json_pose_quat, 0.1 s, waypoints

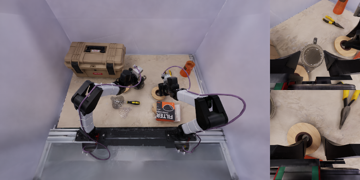R 333 -223 20, 62 16 -77, 25 -97 -1, 58. L 410 -24 85, 66 -64 -39, -70 -71 0, 88. Camera -110 11 854, 48 -1 -88, 0 -100 1
{"right": {"position": [0.333, -0.223, 0.020], "rotation": [0.045, -0.933, -0.117, -0.337], "gripper": 0.058}, "left": {"position": [0.410, -0.024, 0.085], "rotation": [0.208, 0.771, -0.317, 0.512], "gripper": 0.088}}

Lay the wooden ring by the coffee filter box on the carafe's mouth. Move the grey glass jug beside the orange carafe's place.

{"right": {"position": [0.332, -0.223, 0.020], "rotation": [0.042, -0.934, -0.114, -0.337], "gripper": 0.018}, "left": {"rotation": [0.207, 0.771, -0.312, 0.515], "gripper": 0.048}}
